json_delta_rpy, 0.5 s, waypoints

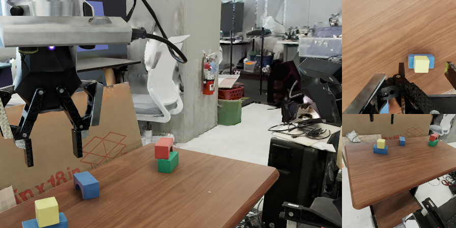R 589 191 139, -2 1 -100, 44 90 0, 60. Camera 195 503 315, 54 -81 -24, -83 -55 0

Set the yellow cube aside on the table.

{"arm": {"position": {"x": 20.7, "y": 12.0, "z": -9.7}, "rotation": {"roll": -0.9, "pitch": -1.2, "yaw": -1.5}, "grip": 0.69}}
